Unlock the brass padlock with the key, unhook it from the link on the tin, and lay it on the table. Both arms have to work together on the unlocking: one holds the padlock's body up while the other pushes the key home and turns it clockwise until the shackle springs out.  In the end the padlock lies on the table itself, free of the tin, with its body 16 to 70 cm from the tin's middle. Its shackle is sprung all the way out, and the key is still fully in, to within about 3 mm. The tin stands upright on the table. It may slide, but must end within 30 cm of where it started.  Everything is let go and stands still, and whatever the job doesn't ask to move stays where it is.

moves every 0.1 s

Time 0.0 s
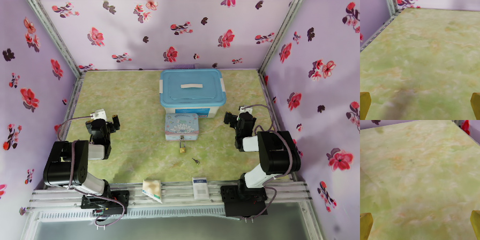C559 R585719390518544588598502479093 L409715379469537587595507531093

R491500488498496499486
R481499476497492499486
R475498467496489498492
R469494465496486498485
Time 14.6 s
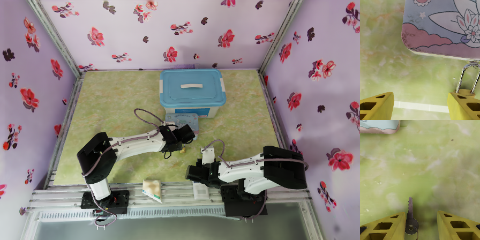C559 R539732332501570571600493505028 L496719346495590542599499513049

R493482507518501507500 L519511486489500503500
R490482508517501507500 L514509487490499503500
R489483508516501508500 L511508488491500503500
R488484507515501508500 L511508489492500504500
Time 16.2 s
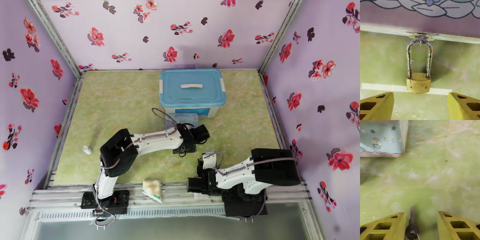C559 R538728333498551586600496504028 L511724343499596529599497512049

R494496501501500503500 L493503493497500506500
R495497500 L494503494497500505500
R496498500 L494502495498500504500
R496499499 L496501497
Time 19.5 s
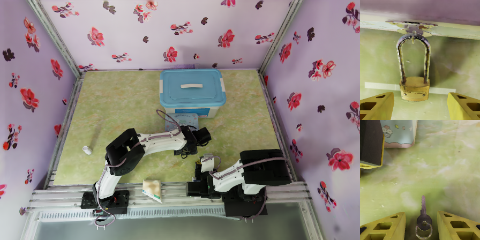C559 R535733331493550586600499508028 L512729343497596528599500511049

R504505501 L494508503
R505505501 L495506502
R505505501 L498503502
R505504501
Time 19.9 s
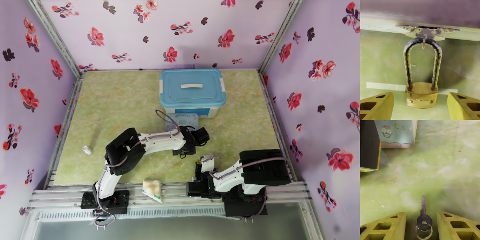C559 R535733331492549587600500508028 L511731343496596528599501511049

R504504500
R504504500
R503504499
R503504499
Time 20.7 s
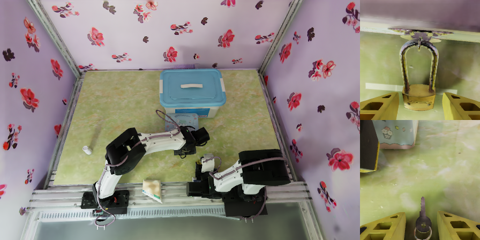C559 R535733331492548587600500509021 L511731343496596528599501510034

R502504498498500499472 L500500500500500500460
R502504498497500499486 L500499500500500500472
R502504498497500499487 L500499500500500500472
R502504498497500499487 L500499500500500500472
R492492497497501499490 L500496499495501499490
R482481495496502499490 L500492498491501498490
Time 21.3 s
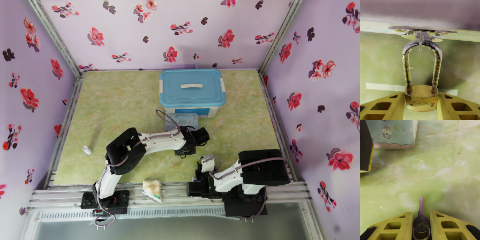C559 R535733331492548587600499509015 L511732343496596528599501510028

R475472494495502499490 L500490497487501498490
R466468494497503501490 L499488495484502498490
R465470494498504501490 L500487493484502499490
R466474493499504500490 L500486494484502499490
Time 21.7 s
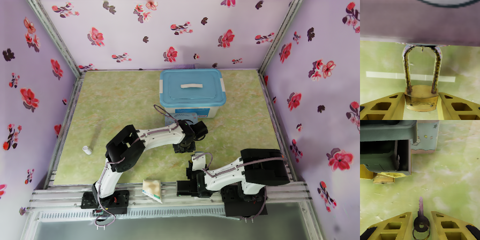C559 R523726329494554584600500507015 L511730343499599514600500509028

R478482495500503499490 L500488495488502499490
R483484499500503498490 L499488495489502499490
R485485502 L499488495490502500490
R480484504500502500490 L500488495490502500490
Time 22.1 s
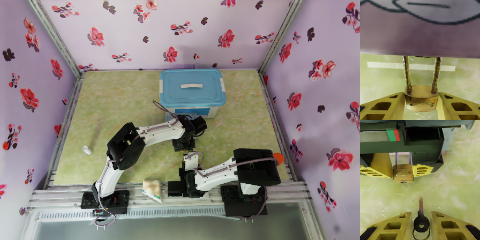C559 R517724328496556583600498506015 L511728342500600504600499508028

R481483504 L500489496490502500490
R485485505501502500490 L499489496491501500490
R487486505 L498490496492501500490
R489487504 L498490496494501500490
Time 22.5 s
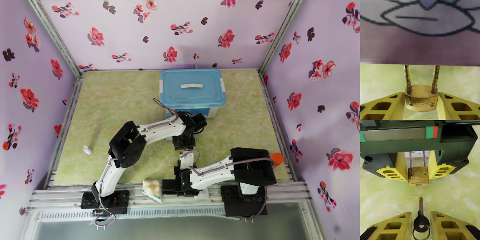C559 R512722329497557582600500504015 L511727342501600497600499507028

R493488504 L498488495489501500490
R496488503 L498486495484502499490
R497489503 L498485495479502499490
R496489503 L495484493476502500490
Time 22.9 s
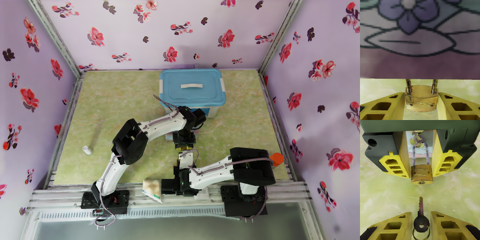C559 R512722329497557582600499504015 L512726342502599486600498506028

R496489503 L495486493482502500490
R496490503 L495489493489502500490
R499493503 L495491493494501501490
R500495502 L496492493495501501490
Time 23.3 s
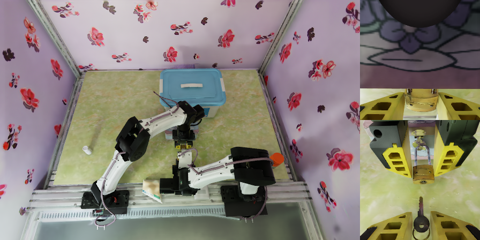C559 R511720329498557582600499504015 L511724343502597475600498504028

R500496502 L496492494495500501490
R499496502 L497492494495500501490
R499497502 L497493494496499501490
R499497501 L498495494497500501490
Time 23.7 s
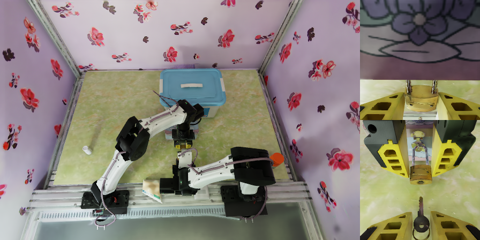C559 R511720329498556583600498504014 L511723342502596473600499504028

R499498501 L498497495
L500498497
L501498499
hold
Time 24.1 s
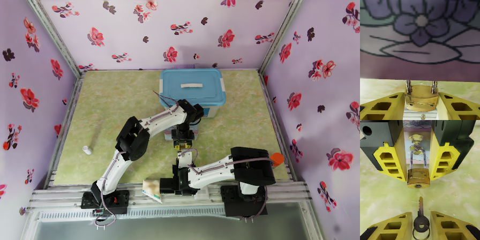C559 R511719330498555583600498504014 L510722341501596471600500504028

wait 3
R499500503499501500490
R498501505499501498490
R498501506
R498503506500500497490
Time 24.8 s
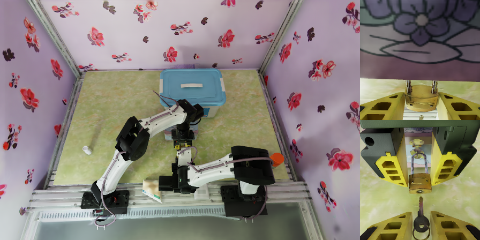C559 R511719331499555584600498503014 L510722341501596471600500504028

R500505506500500495490
R499505505500500496490
R498503503
R498502501
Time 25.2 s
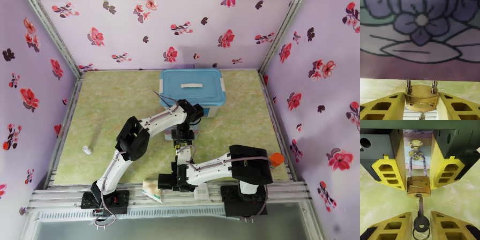C559 R511719333501555584600494502014 L510722341501596471600500504028

R498503501
R499503500
R499503500
R498502500
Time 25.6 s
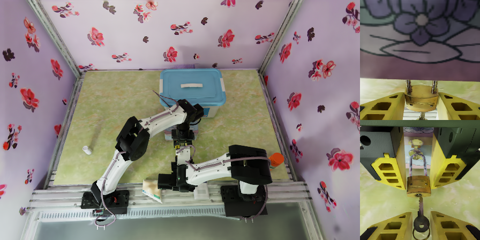C559 R511720333502555584600493503014 L510722341501596471600500504028

R498501500
hold
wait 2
R499501502
R499502505
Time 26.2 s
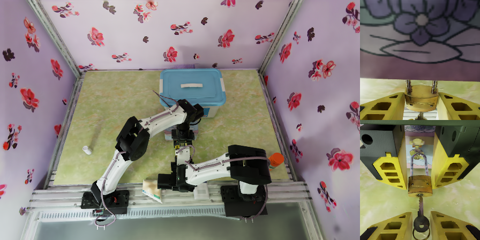C559 R510720333501555584600494503014 L510722341501596471600500504028

R499502508
R500503509
R501503510
R502503511 L500501498
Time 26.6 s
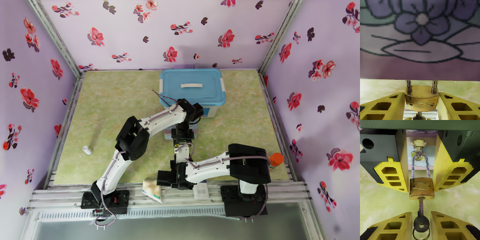C559 R510720335501555583600493503014 L510722343501596472600500505028

R503503509 L501501497
R504503510 L502501495
R504503511 L502500494
R504503511 L502500493
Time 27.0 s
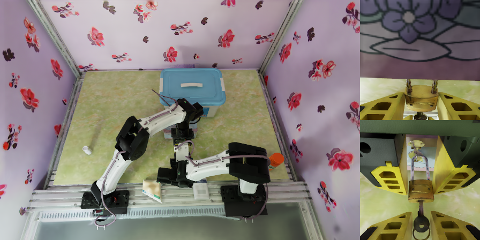C559 R510720337502555583600491504014 L510722343501597474600500505028

R503502508 L501500493
R502501505 L500500492497500500490
R502500505500501503490 L500499492497500500490
R502500505500502503490 L500499492497500500490
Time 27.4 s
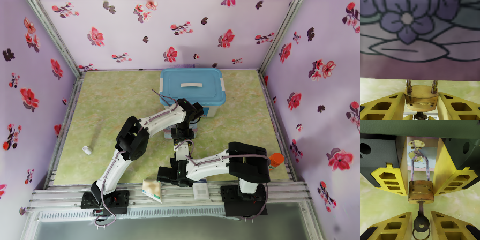C559 R510721338502555583599490504014 L510723344501597474600500505028

R502500505500502503490 L500499492497500500490
R502500505500502504490 L500499492497500500490
R502500505500502504490 L500499492497500500490
R502500505500502504490 L500499492497500500490
R502501508500502504490 L500499492497500500490
R502501511500502504490 L500499492497500500490
R502501511500502504490 L500499492497500500490
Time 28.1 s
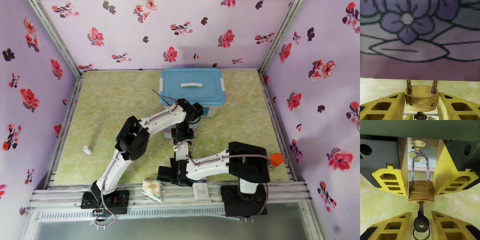C559 R510721338502556583599490504014 L510723344501597475600500504028

R502500513501502504490 L500499492497500500490
R502500513501502504490 L500498492497500500490
R502500512501502504490 L500498491496500500490
R502500511501502505490 L500498491496500500490
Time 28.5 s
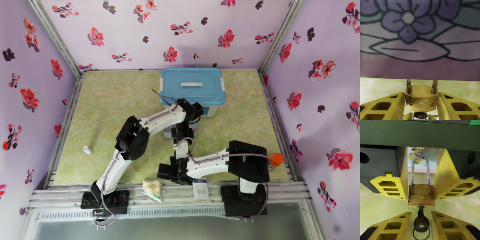C559 R510721340502556583599489505014 L510723345502597476600499505028

R502499510501502505490 L500498490496500500490
R502499509501502505490 L500498488496500500490
R502499508501503505490 L500497488495500500490
R502498508501503506490 L499497488495500500490
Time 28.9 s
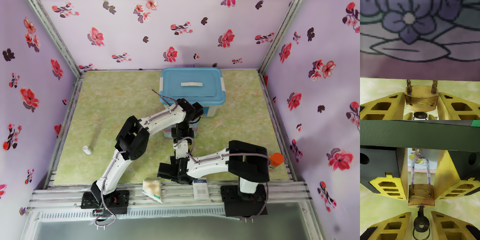C559 R510722340502556583599488505014 L510723345502597476600499505028

R501498508501503506490 L499496488495500500490
R502498508501503506490 L499496488495500500490
R502498508501503505490 L499496488495500500490
R502498503501503505490 L499496488495500500490
R502497499501503505490 L499496487495500500490
R502497498501503505490 L499496487495500500490
R502497498501503505514 L499496487495500500490
R501497499501502505512 L499496488496500501490
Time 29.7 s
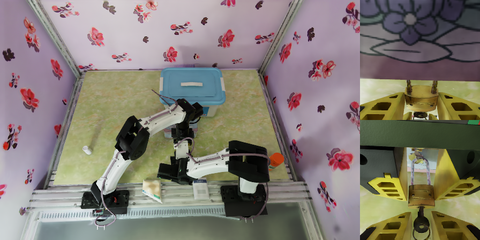C559 R510722340502556583599489505021 L511723344503596474600498505028

R501497500501502505510 L499496489496500501490
R501497500501502504500 L497497497
R501497501501502504500 L496497498
R501497501501502504500 L496498498
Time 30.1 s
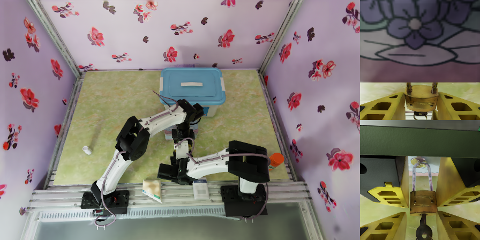C559 R510721340502556583599490504026 L511723342503596472600498505028

R501497498501502504500 L496498498
R501497494501501503500 L497498498
R501497492 L497498498
R502497491 L498498499
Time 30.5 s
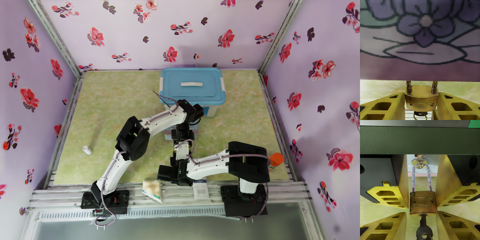C559 R509721339501555584600494503026 L510723341501596471600500505028

R504498491 L500499502
R505498493 L501499503
R505499495 L501499505
R505499496498500497500 L501500506
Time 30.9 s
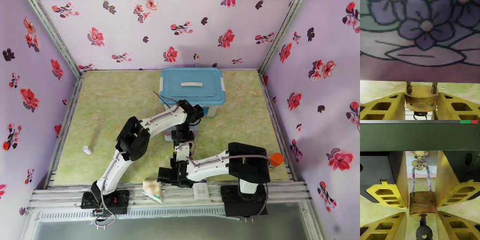C559 R509721338501554584600496502026 L510723340501595470600501504028

R504499496498500497500 L501500506
R504499496498500497500 L500500506
R503499496498499497500 L500500507
R503500496498499497500 L500500507
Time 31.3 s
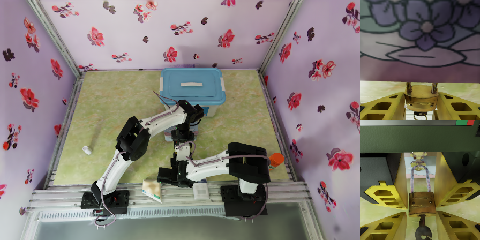C559 R510721337501554584600496501026 L510723340501595469600500505028

R503500497499499497500 L500500507
R502500497 L500500507503500500490
R501500498 L500500507503500500490
L500500507503500500490
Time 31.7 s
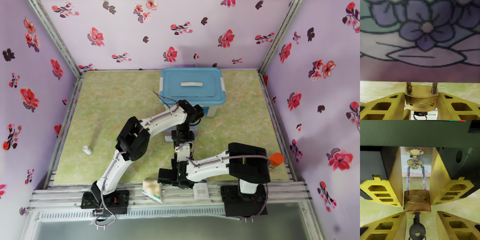C559 R511721337503554584600491502026 L510723340501595469600500505028

R497500499 L500500506
R497500500 L500500506
R497500500 L501500505
R498500500 L502500504
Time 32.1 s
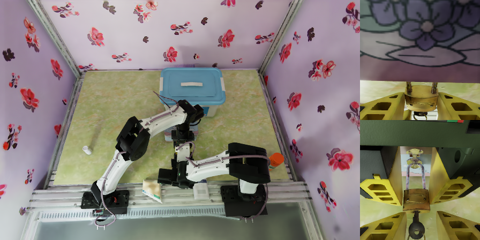C559 R511720337503554584600491502026 L510723340501595470600501504028

R498500500 L502500503
R498500500 L502499503
R498500500 L502499503
R498500500 L503499502
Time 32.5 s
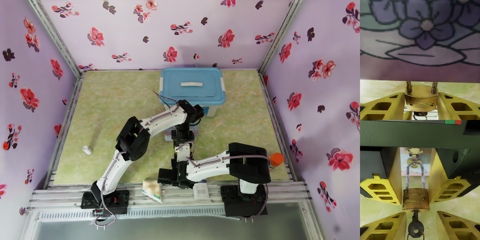C559 R511720337503555584600492502026 L510723340500595470600501504028

R498501500 L503499502
R498500500 L503499502
L503499502
L503500502
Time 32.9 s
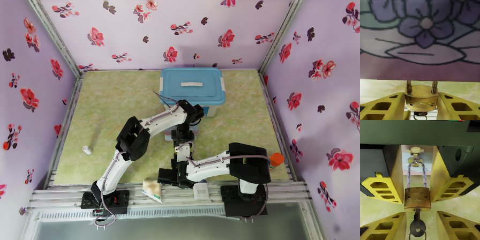C559 R511720337502555584600493502026 L510723341501596471600501504028

L502500501
hold
hold
hold
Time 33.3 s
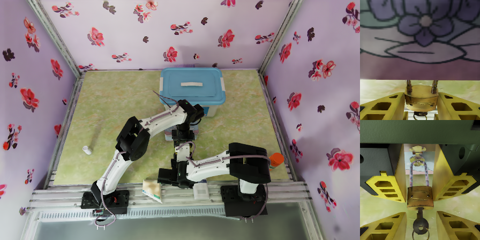C559 R511720337502555584600493502026 L511723341501596471600500504028

hold
R500502498
R500504496
R501504497500500500475
R501504497500500500475
R502504499499501500490
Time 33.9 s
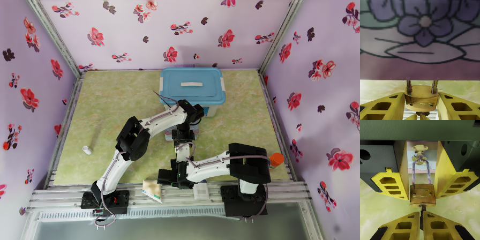C559 R510720336501555584600494502000 L511723341501596472600500504028

R503504499
R503504499
R503504499
R503505502
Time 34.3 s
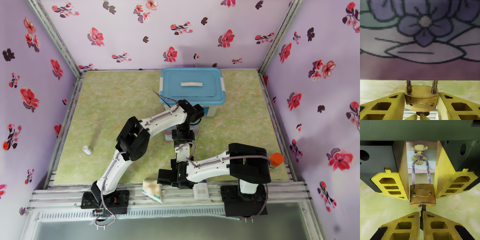C559 R510720336501555584600495502000 L511723341501596472600500504028

R503505505
R502505507
R502505507
R503505505500499497500
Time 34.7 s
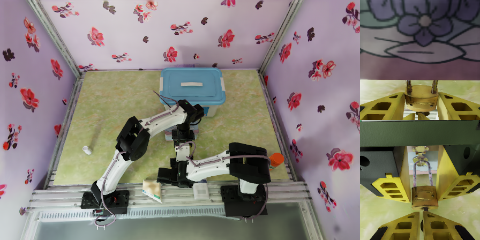C559 R509720337501555583600497501000 L511723341501596472600500504028

R504505503500499496500
R505505502500499496500
R505505502500499496500
R505505502500499496500
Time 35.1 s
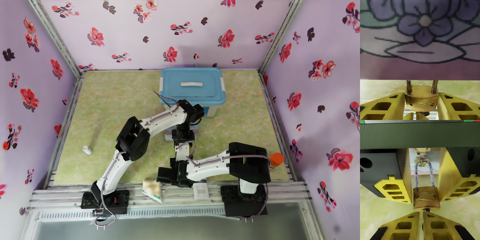C559 R509721337500555583600497502000 L511723341501596472600500504028

R506505502500499496500
R506504502500499496500
R506504501500500497500
R505503500 L499499497
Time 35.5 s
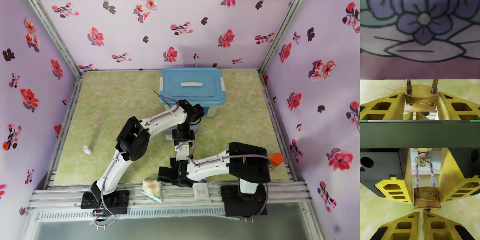C559 R509721338500555584600495503000 L511723342502596473600499504028

R504503500 L498499497
R504503500 L498499497
R504503500 L498499497
R504503500 L498499497
R504502500 L498499497
R504502500 L498499497
R504502500 L498499497
R504502500 L498499497
R503502500 L498499498
R503502500 L498499498
R503502500 L498499498
R503502500499500498525 L498499497
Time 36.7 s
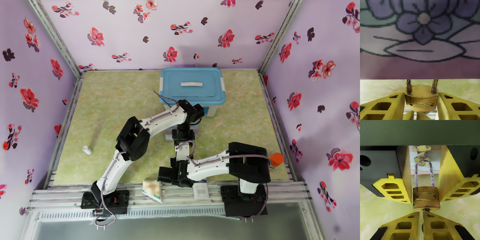C559 R509721338500555584600496503004 L511723342502596473600499504028

R503502500499500498525 L498499497
R504502499499500498518 L497499497
R501501498 L498500499
R499500498
